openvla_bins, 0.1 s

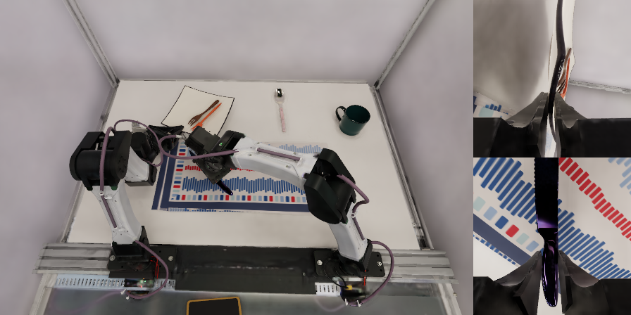R -69 63 845, -27 21 94, 73 -59 34, 17. L -210 -106 958, 31 -67 67, 12 -67 -73, 5. Camera 842, -1 -50 -87

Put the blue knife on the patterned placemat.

128 128 128 128 128 128 0 128 128 128 128 128 128 0
